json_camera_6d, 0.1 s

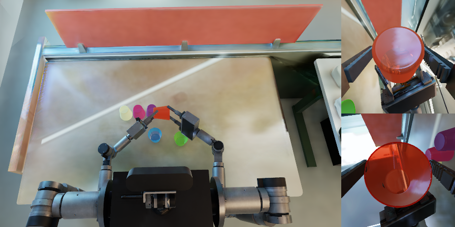R -6 -6 1226, -76 -53 37, 1 57 82, 79. L -76 0 1222, 73 -67 14, 2 -18 -98, 62. Camera 1367, 1 -38 -92
{"right": {"position": [-0.006, -0.006, 1.226], "rotation": [0.646, -0.629, 0.432, 0.007, 0.570, 0.821], "gripper": 0.079}, "left": {"position": [-0.076, 0.000, 1.222], "rotation": [-0.680, -0.723, 0.118, 0.023, -0.182, -0.983], "gripper": 0.062}}

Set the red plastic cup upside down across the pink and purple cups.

{"right": {"position": [-0.006, -0.006, 1.226], "rotation": [0.647, -0.629, 0.431, 0.007, 0.570, 0.822], "gripper": 0.072}, "left": {"position": [-0.076, 0.000, 1.222], "rotation": [-0.681, -0.723, 0.119, 0.022, -0.182, -0.983], "gripper": 0.053}}
